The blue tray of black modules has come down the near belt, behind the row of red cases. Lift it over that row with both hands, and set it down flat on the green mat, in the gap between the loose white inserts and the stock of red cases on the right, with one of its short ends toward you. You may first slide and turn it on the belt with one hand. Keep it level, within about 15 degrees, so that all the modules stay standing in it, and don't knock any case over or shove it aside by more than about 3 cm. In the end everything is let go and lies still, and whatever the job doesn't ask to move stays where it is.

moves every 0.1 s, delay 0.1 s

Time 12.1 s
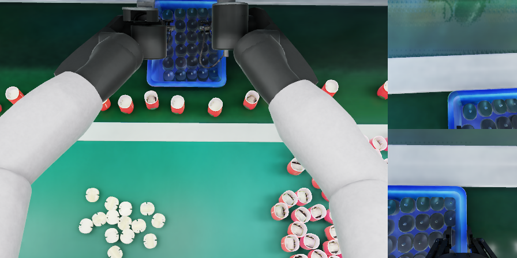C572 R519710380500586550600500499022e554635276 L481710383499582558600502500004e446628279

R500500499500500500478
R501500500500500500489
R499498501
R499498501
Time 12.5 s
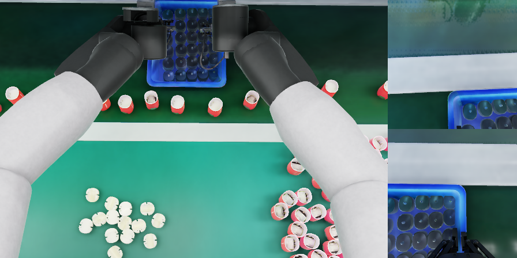C572 R519710379501587550600500499004e555636276 L482710383499582557600502499004e445628279

R499498501
R499498501
R499498501
R499498501
R499498501
R499493501 L500496500500500499497
R499487501 L500492500500500498497
R499476502 L500480501
R498467503 L499470502
R497460504 L499463504
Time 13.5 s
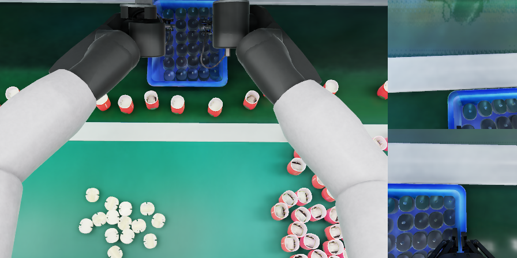C572 R520706378501587549600499499004e557635276 L482706382500582557600501499004e442627280

R497459504 L499461504
R497472504 L498475503
R498486504 L498489503
R498495502 L499498501
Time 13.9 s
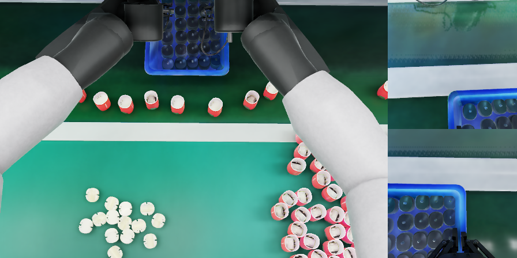C572 R520695379501587550600500499004e560633277 L482695382500582557600500499004e438622281

R498495502 L499498501
R499495502 L499498501
R499495502 L499498501
R498495502 L499498501
R498496502
R499497501
R499498501
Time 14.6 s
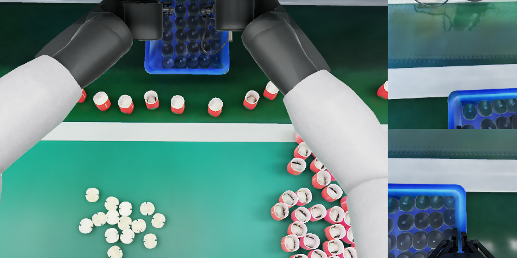C572 R520695379501587550600500499004e560633277 L482694383500582557600500499004e438622280

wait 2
R500499490 L500501490
R501500480 L501501480
R504503471 L505503470
R506503465 L507504465
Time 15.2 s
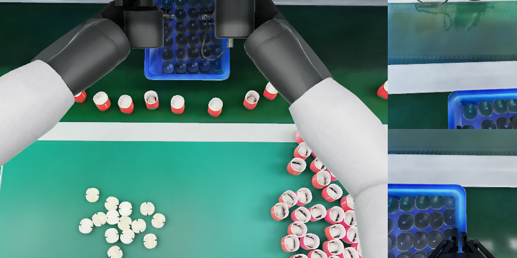C572 R520694372501587550600500499004e566638274 L482694376500582558600500500004e432623279

R507503468 L508503468
R508503469 L509503468
R510503466 L511503466e485513490
R510503469 L511503468e488512491
